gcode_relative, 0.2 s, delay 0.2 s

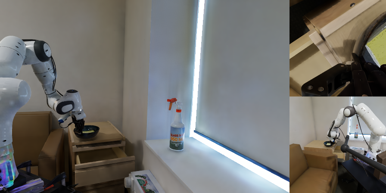R 649 216 54, 33 11 -94, 89 30 35, 6. Camera -379 -817 498, 89 45 -11, 46 -89 3

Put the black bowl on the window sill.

G91 G1 X-13.1 Y-21.9 Z34.3 A-0.1 B0.0 C0.0 S0.4
